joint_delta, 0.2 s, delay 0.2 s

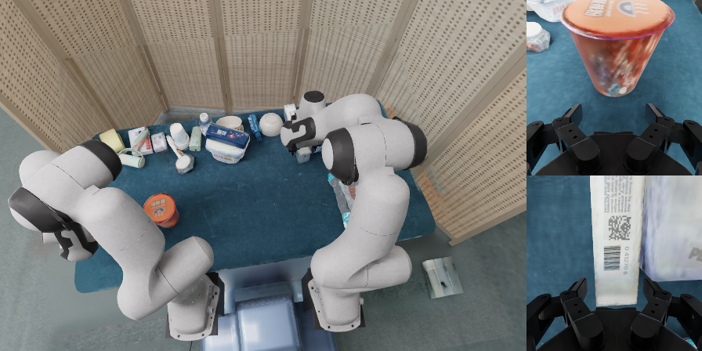R joints 0 23 6 -128 -4 147 -45, 531 -195 63, -5 -1 -100, 16 -99 0, 75. L joints 35 27 23 -140 -52 112 129, 262 449 29, 26 -73 -63, -94 -33 -1, 85. Camera -142 14 1173, 46 -3 -89, -5 -100 0

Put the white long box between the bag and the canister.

R502518497504497514507460 L423347518497658516381501
